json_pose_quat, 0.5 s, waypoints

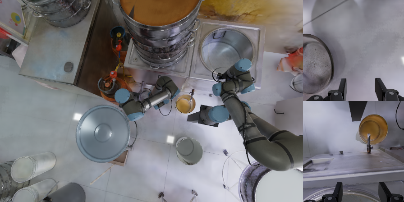R 280 -378 207, 0 -1 -100, 9 100 -1, 56. L 153 120 -564, 12 27 -96, -33 -90 -29, 45. Camera -133 1 1296, 14 12 -98, 20 -97 -9
{"right": {"position": [0.280, -0.378, 0.207], "rotation": [0.001, 0.043, 0.999, -0.003], "gripper": 0.056}, "left": {"position": [0.153, 0.120, -0.564], "rotation": [0.144, -0.974, 0.173, -0.038], "gripper": 0.045}}

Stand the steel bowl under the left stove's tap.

{"left": {"position": [0.152, 0.110, -0.553], "rotation": [0.130, -0.976, 0.171, -0.024], "gripper": 0.046}}
